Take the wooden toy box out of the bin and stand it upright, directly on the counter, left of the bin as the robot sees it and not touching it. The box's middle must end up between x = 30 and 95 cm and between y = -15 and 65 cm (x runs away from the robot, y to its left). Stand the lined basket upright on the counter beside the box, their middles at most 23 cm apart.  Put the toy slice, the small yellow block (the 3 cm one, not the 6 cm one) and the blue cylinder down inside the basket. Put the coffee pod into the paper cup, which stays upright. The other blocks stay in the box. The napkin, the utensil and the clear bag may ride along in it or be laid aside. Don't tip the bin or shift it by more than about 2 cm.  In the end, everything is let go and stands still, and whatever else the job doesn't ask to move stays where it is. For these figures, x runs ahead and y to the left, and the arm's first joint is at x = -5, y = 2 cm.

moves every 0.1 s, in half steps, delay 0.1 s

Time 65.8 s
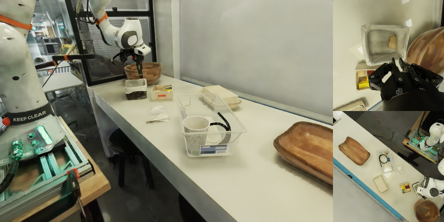C526 R455572525499595530487470594022e418444418

R580496451478514502500
R585492455478514502481
R585492457478516502481
R586492460478516502484
R586496460478516502495
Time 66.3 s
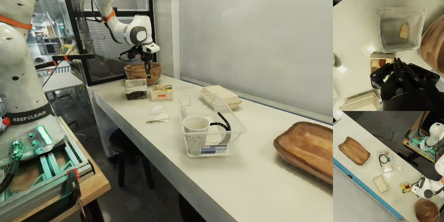C526 R470572513500598518494482598005e420444417

R586498462478514502500
R587502464478514502500
R582516469480514504500
R573524477482514504497
R562530484484512503514
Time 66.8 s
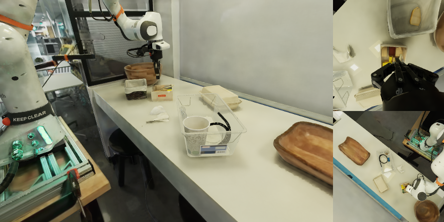C526 R485571503501600507502493600003e423446417

R551530490486510501500
R535530499490506502500
R524530506492504502490
R514528509494504501486
R512524508494504501489
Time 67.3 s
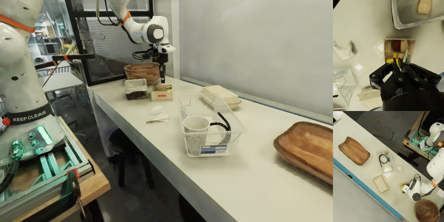C526 R491577500500600502505498600009e427451419

R512522508
R512520508
R512520510
R512518510
R513512512
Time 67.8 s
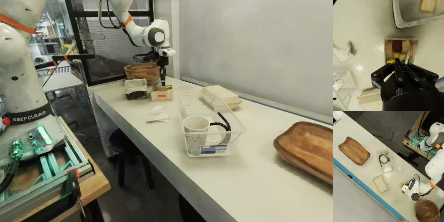C526 R491581500499600500506500600003e429453420

R513506512
R513504512
R513502512
R513502512
R510502510
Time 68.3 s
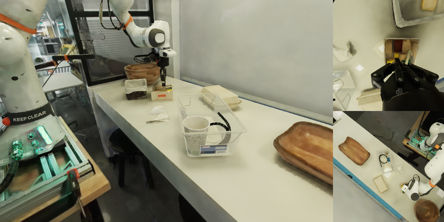C526 R492581500499600500506500600003e429454421

R505502507
R501502504
hold
hold
R497498496
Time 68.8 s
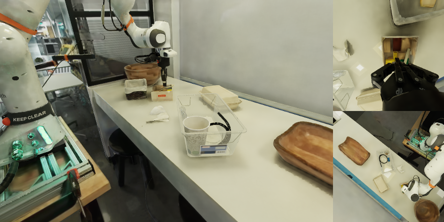C526 R493582501500600500507500600003e429455422

R499498496
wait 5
R496514499500498500497
R496526499500498500514
R494536499
R494540501502496500500
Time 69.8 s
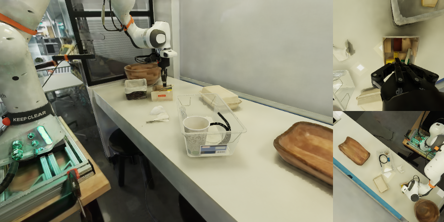C526 R493583501500600499507501600008e430456422

R497538505504496499490
R499532506504498497486
R502528508504498497489
R502520508
R502520508
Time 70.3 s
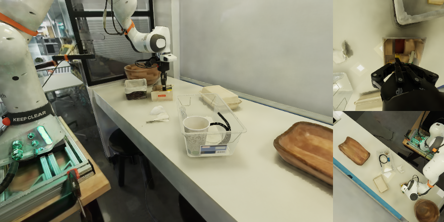C526 R492589500499600498506502600003e431458423

R504520507
R504520507
R504516507
R504512509
R506510509
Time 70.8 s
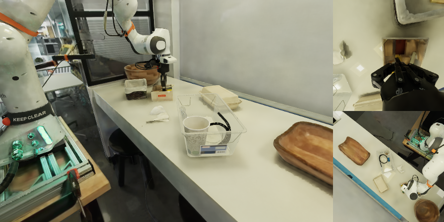C526 R492591500499600498506502600003e431459424

R506508509
R506506509504498497526
R506506509504498497526
R504506507504498497523
R503506504502500500513
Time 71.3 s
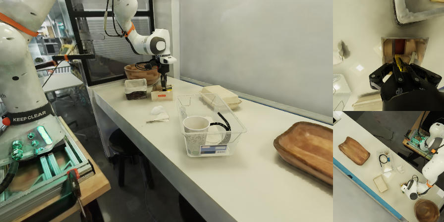C526 R492591501500600499506501600021e431459424

R500504502
hold
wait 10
R498506498
R498512498
R498516498
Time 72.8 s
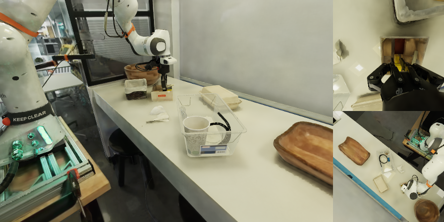C526 R493592501500600499506501600029e432460424

R498520500
R500522502
R503520504
R503516504
R503510504
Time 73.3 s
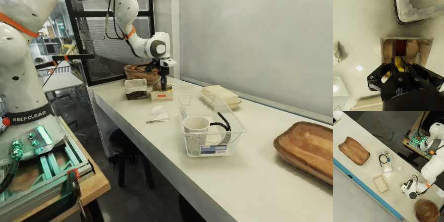C526 R492595500499600499506501600029e432461425

R503504504
R503502504
R503500504502498498471
R503500504502498498471
R500502502502498500474
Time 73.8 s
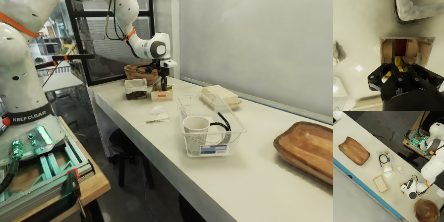C526 R492596501500600499506501600021e433462425

R500502498500500500485
R500502498500500500486
R500502498500500500486
R500502498500500500486
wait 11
R495480497
R493458497
R491416498
R487376498
R469350498
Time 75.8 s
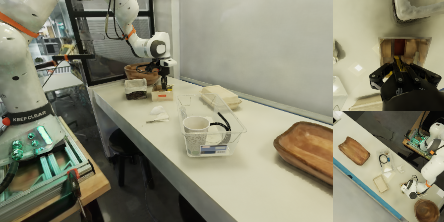C526 R493593502501600500505500600014e432460425

R449338500496500501490
R419368504492500500490
R398404508487502498490
R386436512485504497490
R386458512483504495490
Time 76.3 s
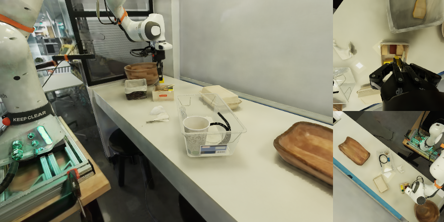C526 R486572506502600499504501600014e424450421

R394466511482504491490
R400468508482504489490
R432470497486504491490
R434468497486504491490
R438466496486504491490
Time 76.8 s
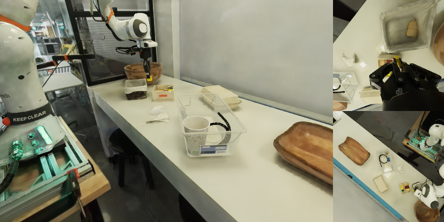C526 R467571512505600492503508600014e416447424

R436464498486504491490
R439464500486504491490
R455466497490504492490
R468476494490504492490
R478484490493504493490
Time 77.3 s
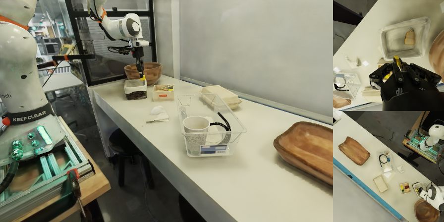C526 R456570515508599487503513599014e412446426

R482490489493504493490
R484494489493504493490
R484496491493504493490
R485498495493504493490
R485498497493504495490
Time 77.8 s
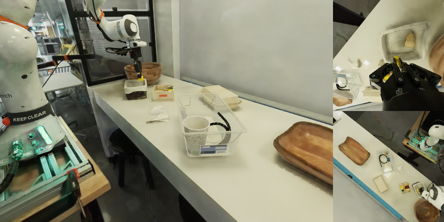C526 R453571515509599485503514599014e410447427

R485498497493504495490
R485496499495504495490
R485494499495504495490
R485494499495504495490
R486492501495504495490
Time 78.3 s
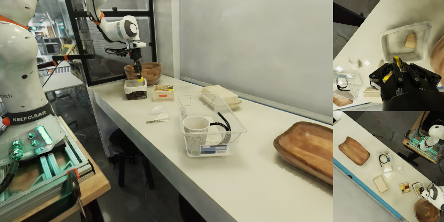C526 R453572514509598485504515599014e410447427

R486492501495502495490
R486492501495502495490
R484492501495502495490
R482494504
R479496506
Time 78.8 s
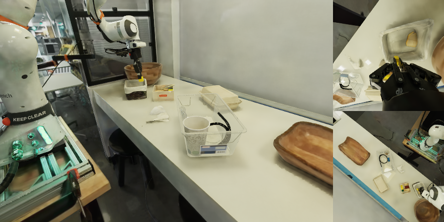C526 R454572514511598483506516598014e410447427

R477496509
R475498509
R475498509
R475498509
R464506505500514508490
R454512503499528515490
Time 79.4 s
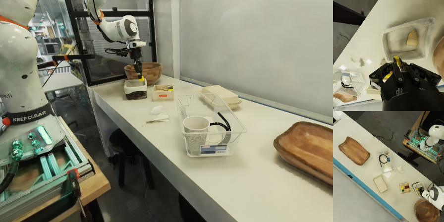C526 R455571513512598482507517598014e410447428

R444518503500540520490
R500500500500500500490
R500500500500500500490
R515492505502494498490
R513494502
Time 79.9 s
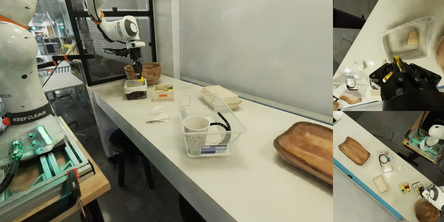C526 R454571512511597480514518597014e411447428

R511496502
R511496502
R511494502503496516514
R509494502508496529513
R507494503511498545513
R517492503514500552500
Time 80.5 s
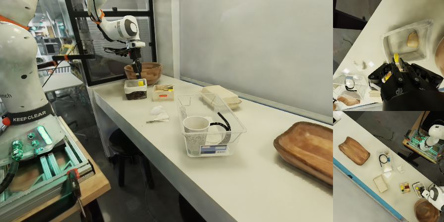C526 R451571513506598480511519598025e411447427

R526496499511514543500
R533504493508528529500
R527512491502540518500
R515516491498548513500
R509514492498554509500
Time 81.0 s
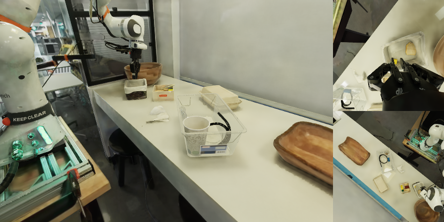C526 R444572513485597482518521596027e415449427

R509514492495556507500
R514516489495556505500
R518518486495558505500
R527538484497546505500
R535554483501536504500
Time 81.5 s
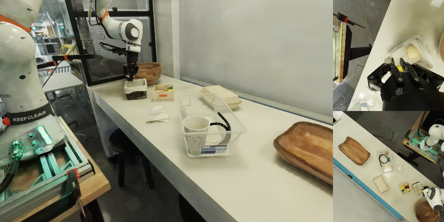C526 R435575514478596481544527585027e414451429

R546548483504524501500
R555552487506518501500
R559550490508514500500
R562546492510512500500
R564546491510512500500
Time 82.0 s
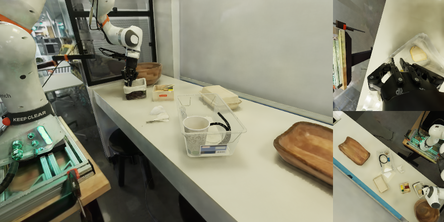C526 R432583513476595480551530581027e415454432

R564536491508510500500
R564530491508510500500
R566522493510510500500
R566520495510510500500
R566520495510510500500
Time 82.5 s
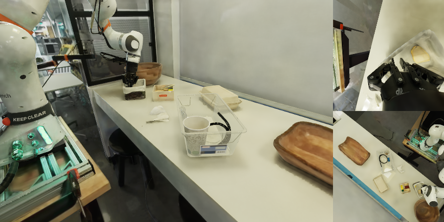C526 R432589512475595480551531580027e416456434

R566522495510510500500
R566524495510510500500
R566518495510510500500
R566512495510508500500
R568506495508508498500
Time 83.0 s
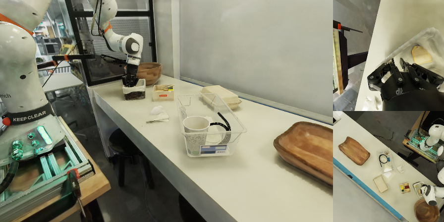C526 R432593512475595480552530580027e417458434

R568504495508508498500
R569502497510508498500
R569502497510508500500
R558502495508508500500
R538500496507504503500
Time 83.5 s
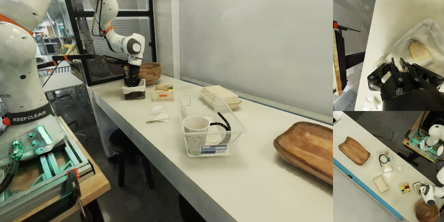C526 R437593512476595482554528579027e417458434

R518498500
R503498504
R495498505
R493500504
R492500502
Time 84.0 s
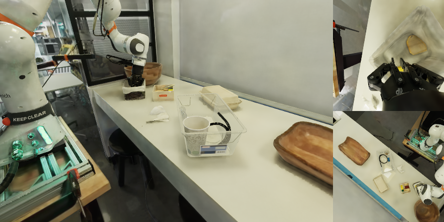C526 R441593511475596485555527579027e419458433

R494500501
hold
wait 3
R500458498
R500414498
R506376491
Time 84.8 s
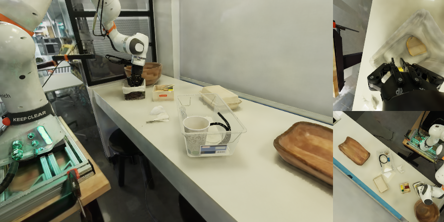C526 R440592512475596485555526579027e418457433

R510348478
R519370462502484502500
R526402446507470505500
R534442426511458506500
R540470413512452508500
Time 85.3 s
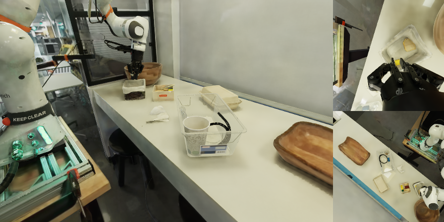C526 R445571512476596487547523585027e416448426

R544482405512448508500
R546482405513446505500
R547480409515446503500
R548476411517446503500
R548476411516446501500
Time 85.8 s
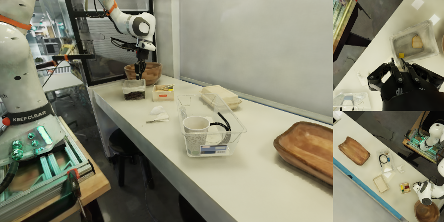C526 R454569499474596489517516597027e418444418

R548476411516446501500
R548478411516446501500
R548478411516444501500
R548480413516444499500
R548480413516446499500
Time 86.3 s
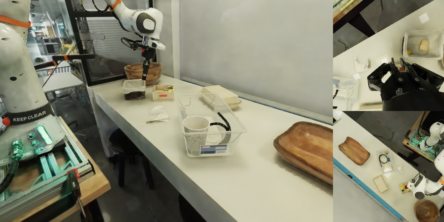C526 R465566486473596492484503599027e419440410

R548480415516446499500
R548480413516446499500
R548480415516444501512
R548480415515444501512
R548480415515444501509
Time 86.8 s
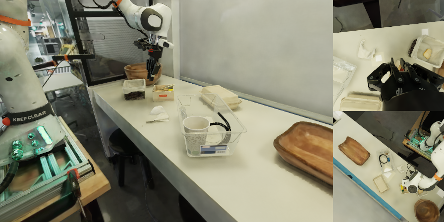C526 R475563473473596496452491587035e420438404

R546478413515446501500
R544476412513444502500
R542476412513444504500
R542474412513444504500
R544474414511444504500
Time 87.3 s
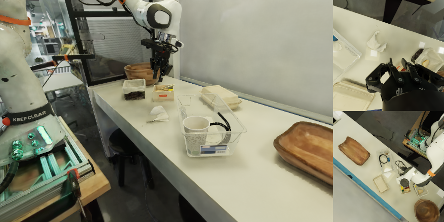C526 R486561460472596499426480565040e422437398

R547474417511444504500
R549474419511444504500
R553474420511444504500
R555476420511444504500
R557480419511444504500
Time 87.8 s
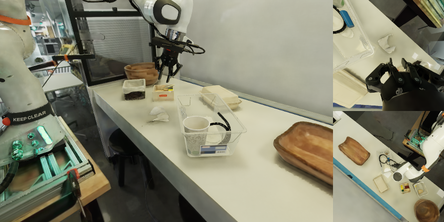C526 R495558447470595500410472534040e424437394

R560486421511444504500
R562492422511444504500
R562496422511444506500
R566498420507458505500
R569500417503474504500
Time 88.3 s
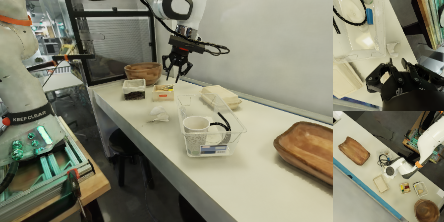C526 R503556435468595500405468503040e427438390

R571500415498484502500
R554500434496490501500
R554502434494494501500
R557504429494494501500
R565506418492496502500
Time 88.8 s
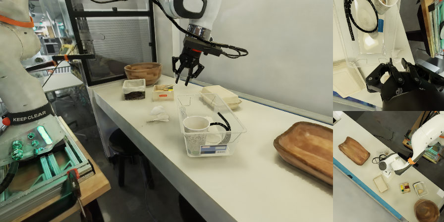C526 R514556423468595501406468492040e433441386

R557506427494496501500
R558508425494496501500
R560508423494496501500
R567508415492496502500
R557506427492496502500
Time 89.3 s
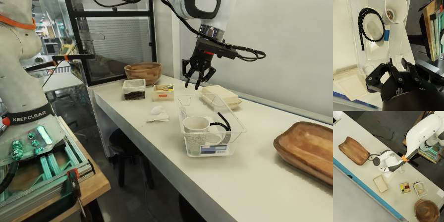C526 R524557411468595501406468491040e438446384

R553522426492498502500
R548536425494496501500
R546546424494496501500
R528564435494496501500
R515572452494498501500
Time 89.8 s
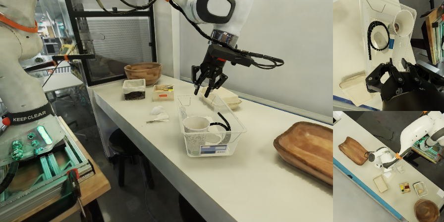C526 R531562400467594501406467491040e444451381

R504574467494498499500
R504552477493496497500
R498544478493496497500
R494536479493496497500
R492532479493496497500
